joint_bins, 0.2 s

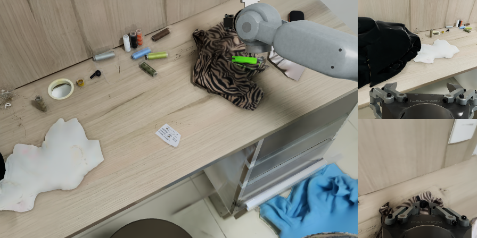R joints 26 41 -70 68 122 -17 45, 745 -441 90, 64 -31 -70, -43 -90 1, 17. L joints 138 -49 -111 -122 -58 29 47, 296 440 204, 74 -33 -59, -40 -92 2, 101. Camera 85 102 977, 44 -24 -87, -48 -88 0

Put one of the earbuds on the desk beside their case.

123 124 136 121 125 127 129 7 128 128 128 128 128 128 128 255
